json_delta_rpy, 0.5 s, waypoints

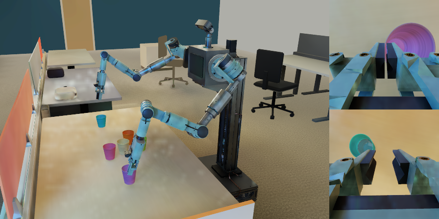R 736 -432 204, 22 17 -96, 29 -95 -10, 25. L 713 504 98, 25 -13 -96, -12 -99 11, 3. Base. Head 0 51. Camera 971 1742 884, -31 -89 -34, -94 33 0

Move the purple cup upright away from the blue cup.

{"right": {"grip": 0.35}, "left": {"position": {"x": -1.2, "y": -1.2, "z": -11.2}, "rotation": {"roll": -0.2, "pitch": 0.1, "yaw": -0.1}, "grip": 0.00}}
